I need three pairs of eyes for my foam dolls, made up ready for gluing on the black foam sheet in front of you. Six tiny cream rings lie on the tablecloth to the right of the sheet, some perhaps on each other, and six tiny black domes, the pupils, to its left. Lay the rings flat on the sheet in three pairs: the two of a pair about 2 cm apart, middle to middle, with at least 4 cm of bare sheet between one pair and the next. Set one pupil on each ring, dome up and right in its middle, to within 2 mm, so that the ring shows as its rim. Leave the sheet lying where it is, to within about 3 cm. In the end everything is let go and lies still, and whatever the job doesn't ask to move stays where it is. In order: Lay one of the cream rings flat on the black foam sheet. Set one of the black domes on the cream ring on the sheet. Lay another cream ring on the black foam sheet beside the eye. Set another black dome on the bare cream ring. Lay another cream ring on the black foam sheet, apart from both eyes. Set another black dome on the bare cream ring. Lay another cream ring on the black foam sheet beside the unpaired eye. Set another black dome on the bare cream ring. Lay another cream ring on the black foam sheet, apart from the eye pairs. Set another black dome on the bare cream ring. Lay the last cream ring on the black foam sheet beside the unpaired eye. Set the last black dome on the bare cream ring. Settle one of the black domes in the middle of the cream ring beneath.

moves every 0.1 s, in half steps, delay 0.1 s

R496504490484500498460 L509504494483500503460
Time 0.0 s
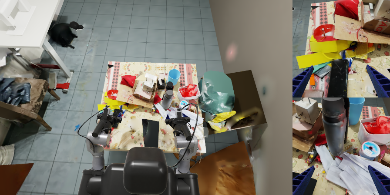C565 R552774338492556582599498511104e557770233 L439774342513557581599500483104e425771237

R492506483469500497460 L516508487469500505460
R489504483465498495460e546472587 L526504489467502507460e469472592
R488510479465498495460e574460579 L528510486465500507460e465466587
R485520473465504495460 L530518482465496507461
R483524472465510495475 L534520481466492505478
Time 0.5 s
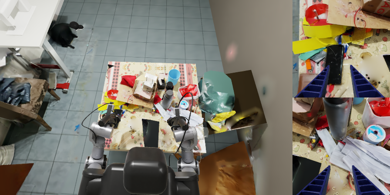C565 R549777332493577563599500510035e567763249 L444778338510578561599499485033e419764254

R489534463465514492491e611392571 L529528478467488509493e398394591
R488534464466516494500 L527532479470484510500
R482536464469518497500 L534534478472480505500
R485536464472524500500e508452543 L536534476472476502500e511446557
R485538462475526503500 L533536476476474501500
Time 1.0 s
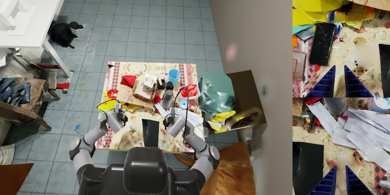C565 R544785323502593536600500493019e587743264 L453786331500593536600499502019e406745274

R483538466477528503500 L534538478477474500500
R481542463477528503500e490492518 L539542474477472497500
R482542464479530504500e491498511 L536540476480470497500
R483542466482532507500 L534540475482470496500e528496515
R482540470484530507500 L530538479484470496500e520494512
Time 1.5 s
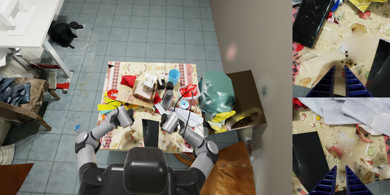C565 R540796313506599515594500466019e585740269 L463797324496599516596499530019e414742281

R490526479490518504500 L516522490490482498500
R493522484493516504500e513482504 L516520490492484497500
R492524483493520504500e517476506 L516522490493480496500
R497522486493518501500 L514522489493482496500e497486508
R494514489494512503500 L510514493494486497500e491476514
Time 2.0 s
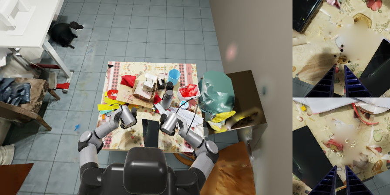C565 R537803308504600506585500448019e585740269 L468803320498600506588499548019e418743282

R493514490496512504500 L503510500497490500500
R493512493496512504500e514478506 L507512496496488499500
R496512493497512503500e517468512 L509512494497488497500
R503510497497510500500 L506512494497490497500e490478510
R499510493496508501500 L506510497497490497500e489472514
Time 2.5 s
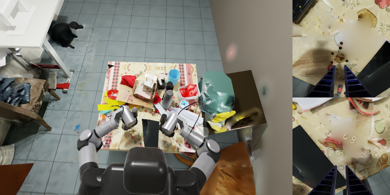C565 R536806306501600502579500439019e587737269 L470807319499600502582499557019e417741283

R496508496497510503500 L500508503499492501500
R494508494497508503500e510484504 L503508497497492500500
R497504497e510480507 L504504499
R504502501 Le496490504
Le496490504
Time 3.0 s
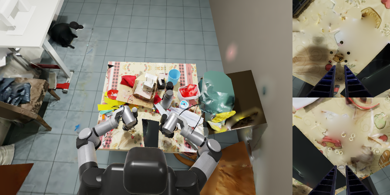C565 R535808305500600500575500434019e588736270 L471808318500600500578500562019e416738285

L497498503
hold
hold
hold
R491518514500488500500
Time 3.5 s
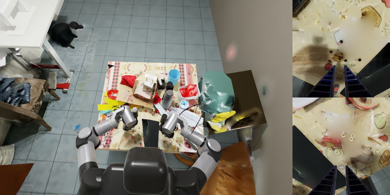C565 R535808305500600500575500434019e588736270 L471808318500600500578500562019e416737285

R486532525500478500500
R487530524501480499500
R494526520501484499500
R494526514500484500500
R494522511500486500500
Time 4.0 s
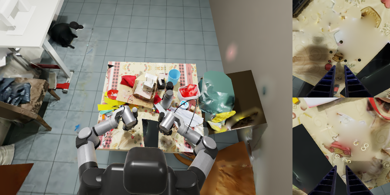C565 R532814310500600500585500448019e583737273 L471808318500600500578500562019e416737285

R496518510500490500500
R497514508500492500500
R497512506500494500500e494494508
R499508504e496494507
R501508501
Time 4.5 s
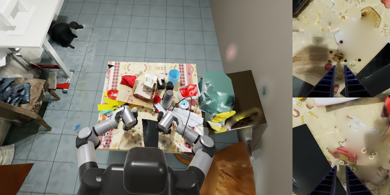C565 R531818312499600500589500455019e581738274 L471808318500600500578500562019e416737285

R500510500
R499512499
R501510499
R501506499
hold
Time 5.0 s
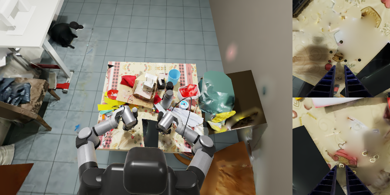C565 R531820312500600500589500455019e580738274 L471808318500600500578500562019e416737285

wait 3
R500502500
R500504500
R500506500
R500500500
hold
R500498500
R501496499
R501494499
R501496499
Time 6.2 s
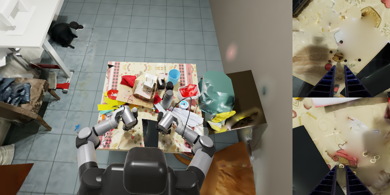C565 R531821312500600500589500455018e580738274 L471808318500600500578500562019e416737285

hold
hold
R500498500500500500490
R500498500500500500490
R499498501500500500495
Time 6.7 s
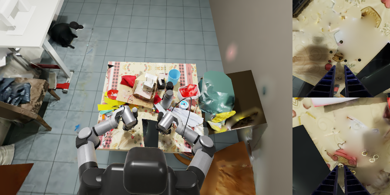C565 R532820312500600500589500455011e580738274 L471808318500600500578500562019e416737285

hold
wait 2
R500492500 L494508497
R500484500 L492516494500496500500
R482478507500504500500 L487524490
R464474512500510500500 L486526489500496500500
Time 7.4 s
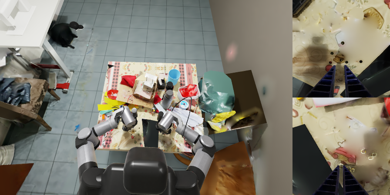C565 R531818312500600500589500454009e580737275 L470810318500600500577500564019e415737285

R443480516501510501500 L487524490e484496496
R438490519500508500500 L489522491500496500500e487492498
R442494518500506500500 L490516496
R447500518501506499500 L494516494500496500500
R449504516501506499500 L494518494
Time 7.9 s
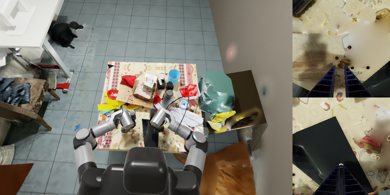C565 R516814316499600500585501447008e569737281 L468815316500600501575500566019e412738283

R455506514501504499500 L494516494
R464506512501504499500 L494512497
R473508510500506500500 L494512497500496500500
R480510508 L496512499
R484510507501504499500 L497510497
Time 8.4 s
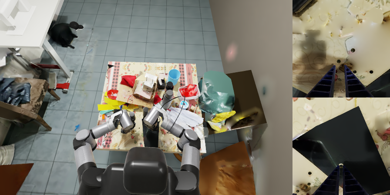C565 R506816318499600500582501443008e559738283 L467818315500600501573499568019e411739282

R486508505501504499500 L497508497
R489508506 L497508497
R493506504500502500500 L499508499500498500500
R497508503 L499510499
R499512501 L500512497
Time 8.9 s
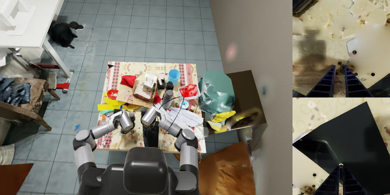C565 R503817319499600500581500441008e556738284 L466819315500600501573499569019e411739282

R500514500 L500514497
R501512499 L500512497
R503506500 L500508497
R501504499 L501504499
R501504499
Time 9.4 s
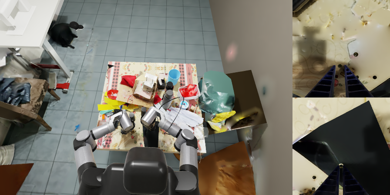C565 R503819320499600500581501441008e555739284 L466821315500600501573499569019e411740281

hold
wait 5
R500500500500500500510 L501504499500500500489
R500500500500500500510 L501504499500500500489
R500500500500500500507 L500500497500500500495
hold
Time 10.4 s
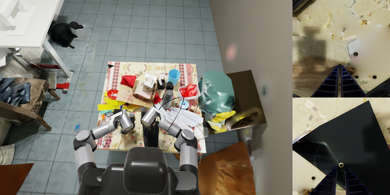C565 R503819320499600500581501441017e555739284 L466821315500600501573499569007e411740281

hold
hold
hold
R500492500 L499494499
R500484500 L499484501
R518478499500494500500 L508480503
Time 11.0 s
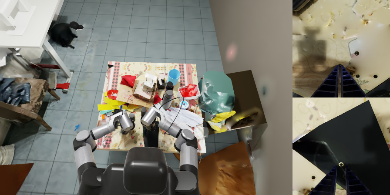C565 R503819319500600500581500441018e556739283 L466820314500600501573500569007e411740281

R534476498500488500500 L517478506
R554482492500488500500 L537480506
R562488487500488500500 L551482509
R558494488499490499500 L547486508
R557496489499492501500 L551492509
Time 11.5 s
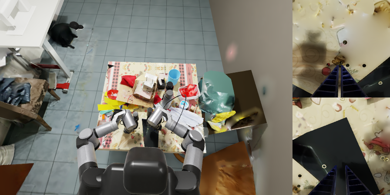C565 R515815318500600501586500450018e567737282 L473816316500600501573500569007e417739284

R564496488499492501500 L565494512
R569498488500490500500 L572492514
R535498493 L539496509
R533500493500496500500 L541500508
R538502493500492503500 L554502509
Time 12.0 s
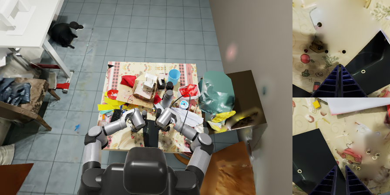C565 R529814315500600500590500457018e578735277 L487815318500600501573500569007e429738287

R544504493500494500500 L559500509
R533502493500496500500 L544502510
R516498496 L527500507
R516500496499496501500 L520502506e521484507
R517502497499494501500 L523506506e525484506
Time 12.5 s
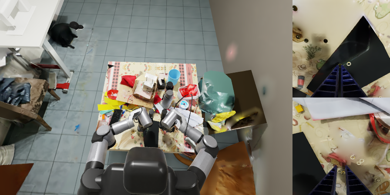C565 R538815314500600500592500462018e584734274 L498815319500600500572500569007e441737288

R521504499500496500500 L523506506
R516504499500496500500 L518504504
R511502497 L514502503
R510502499500498500500 L514502503
R507500499 L510502502
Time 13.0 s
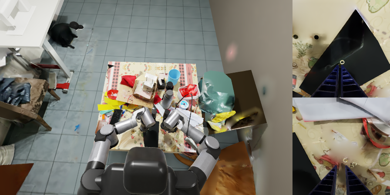C565 R542816313500600500594500466018e586734273 L502817320500600501572500569007e445736289

R506502497500494500500 L506504503
R506506497500490503500 L503506503
R509508497499490501500 L503508500e504490504
R506506497 L503506500e503488506
L497500506
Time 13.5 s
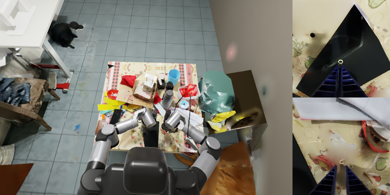C565 R544817313500600500596500472018e588734272 L503818320500600500573500569007e447735289

hold
hold
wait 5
R500504500 L501502501
R499508501 L503504500
R500512500 L501506499
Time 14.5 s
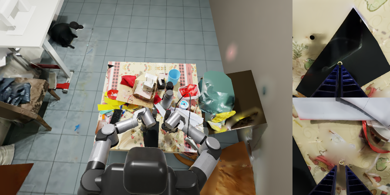C565 R544818313500600500596500472018e587734272 L503818320500600501572499569007e447734289

R503512500 L500506500
R501514499 L499506499
R501510499 L499506499
R501506499 L500506497
L499504499e503494503
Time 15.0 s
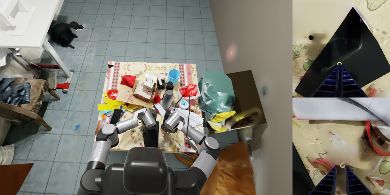C565 R543820313499600500596500472018e586735272 L503819320500600501573499569007e447734289

Le501492504
L497500503
hold
hold
hold
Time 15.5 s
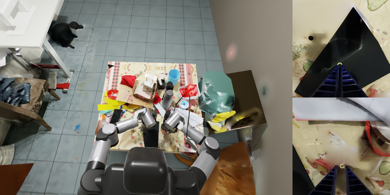C565 R543821313500600500596500472018e586735272 L503819320500600501573499569007e447734290

hold
hold
hold
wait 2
R500500500500500500490 L500500503500500500513
R500500500500500500490 L500500503500500500513
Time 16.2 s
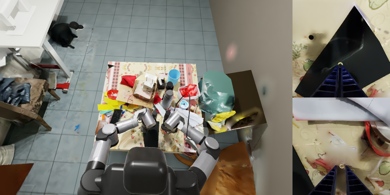C565 R543821313500600500596500472016e586735272 L503820320500600501573500569009e447734290

R500500500500500500495 L500500500500500500507
L501498499
hold
hold
R500492500 L499492501
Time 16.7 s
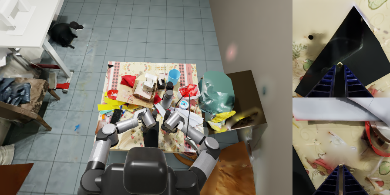C565 R543821313500600500596500472008e586735272 L503820320500600501573499569019e446733290

R500484500 L499484501
R486474503500510500500 L486480497
R470468510501518501500 L475480491
R446474513501516501500 L454488481
R433482515500514500500 L441492474
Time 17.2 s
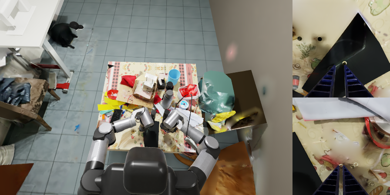C565 R539816314500600500593500464008e585734273 L499816319500600501572499569019e441732291

R445488512500510500500 L451496478
R450494512501510499500 L454500478
R440498513501512499500 L441502477
R433496512500510500500 L437504475
R443500513500512500500 L444506474
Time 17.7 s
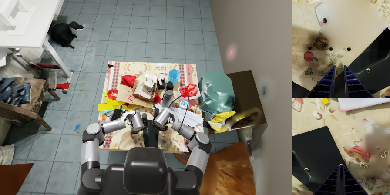C565 R523815317500600500589500454008e573736279 L484815314500600501572500569019e424733290

R450504512500512500500 L451508478
R459504509500510500500 L458508482
R467502509500506500500 L469508485
R474504508500508500500 L476512490e479514484
R480508505501510499500 L480514491e485514484
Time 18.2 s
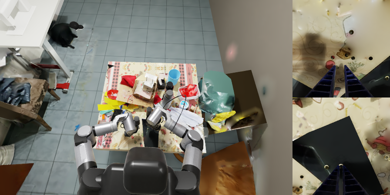C565 R512816319500600500584500446008e563738283 L473817310500600501573499569019e413733286

R484508504501508499500 L485512493
R487506504500506500500 L489508494
R490504504500506500500 L489508494
R494502503 L493506496
R497504503 L497510497
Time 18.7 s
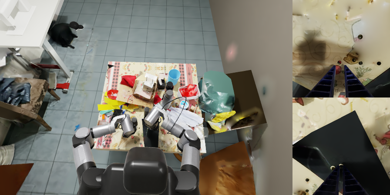C565 R508818319500600500581500441008e560739283 L470819309500600501573499569019e410735284

R500508503 L499512499
R499510501 L499514496
R500508500 L500510497
L500506497
L499504499
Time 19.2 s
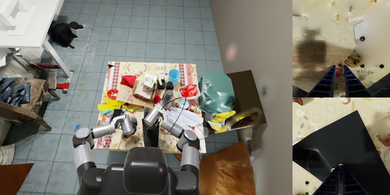C565 R508820320500600500581500441008e559739283 L469821308500600501573499569019e410736284

hold
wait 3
R500500500500500500510 L500502500500500500489
R500500500500500500510 L500502500500500500489
R500500500500500500507 L501502499500500500495
hold
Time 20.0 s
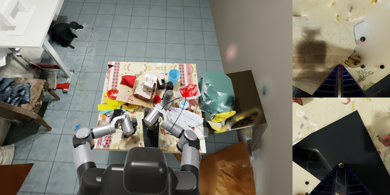C565 R508820320500600500581500441017e559739283 L469821308500600501573500569007e410736284

hold
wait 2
R500492500 L500494497
R500484500 L500486497
R511478497500508500500 L504482501
R523476495501514501500 L511480509
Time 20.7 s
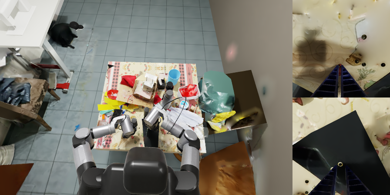C565 R509818319500600500580500440018e560739283 L469820308500600500573500569007e410735284

R544482485499516501500 L528480512
R560486478499516501500 L544480516
R538490488500510500500 L530486513
R536494485500508500500 L537490515
R553494479500510503500 L555492519
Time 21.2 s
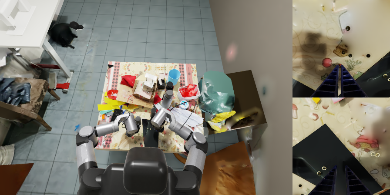C565 R520815316500600500572500430018e572738279 L477816310500600501573500569007e417735287

R554496484499510501500 L554490518
R543498486500510500500 L549494519
R544498485500510500500 L561496522
R550500482500512500500 L566496522
R541502485500512503500 L561498522e571502501
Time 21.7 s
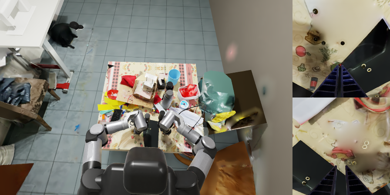C565 R533815312501600500565500424018e583737273 L492815315500600501573500569007e432735290

R534502489500510503500e531488481 L553500520e565502498
R528502492500508500500e524488488 L542500518
R523502492500506500500 L532498516
R511502492 L521498510
R510500496500506500500 L520500509
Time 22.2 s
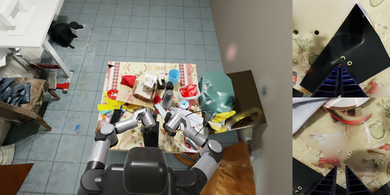C565 R541816310500600500559500419018e590736268 L503816318500600501573500569007e446734290

R510502496500508500500 L520504509
R511502497500506500500 L517502509
R510502499500504500500 L513502507
R508500500501506501500 L511502506
R507500499 L511500506e516484504
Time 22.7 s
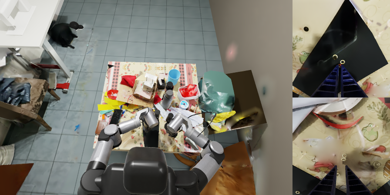C565 R544816308500600500555500416018e592736266 L507817319500600500573500569007e451734289

R507502499500508500500 L507504504e510484504
R506506500500514500500 L498508507
R506506500500510500500 L499506501
hold
hold
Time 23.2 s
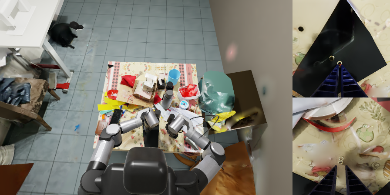C565 R545818308500600500549500413018e593736265 L508819320500600501573500569007e453732289

R500498503
R500498503
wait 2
R501504501 L500502500
R501508501
R500512500 L497504500
R497514497 L497506500
R499514496 L497506500
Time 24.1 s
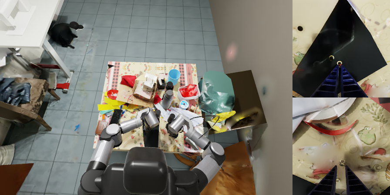C565 R546819309500600500548500412018e592736265 L508819320500600501573499569007e453732289

R499510496 L499504501
R500506497
R497504497 Le501492504
R497502497 Le501492504
R497502497 L496500504
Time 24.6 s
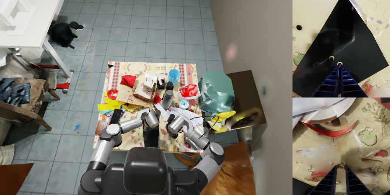C565 R546820309500600500548500412018e592737264 L508820320500600500573500569007e453732289

hold
hold
hold
hold
hold
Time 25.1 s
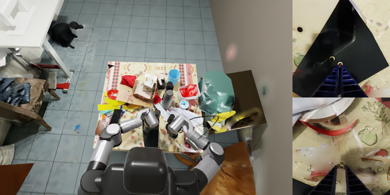C565 R546821308500600500548500412018e592737264 L508820320500600501573500569007e453732289

hold
L499500501
L499500501
L500500503
L500500503
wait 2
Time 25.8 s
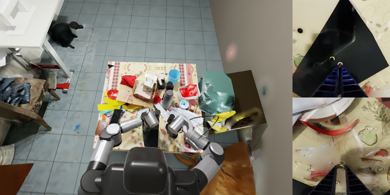C565 R546821308500600500548500412018e592737264 L508820320500600501573500569007e453731289

hold
L500500500
L499498501
hold
hold
hold
hold
L500500503
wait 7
R500500500500500500490 L500500500500500500512
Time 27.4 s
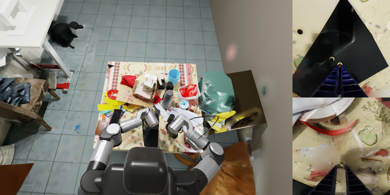C565 R546821308500600500548500412018e592737264 L508820321500600501573500569007e453731289

R500500500500500500490 L500500500500500500512
R500500500500500500495 L500500500500500500507
hold
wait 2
R500492500 L500492500
R500484500 L500484500
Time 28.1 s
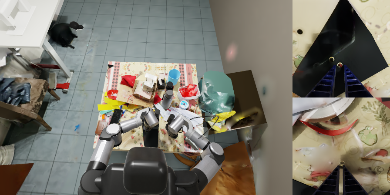C565 R546821308500600500548500412008e592737265 L508819321500600501573500569018e452731290

R490476501 L486482503
R476474501 L473484504
R452478499 L452488505
R435482496 L436492501
R455490497 L455498499
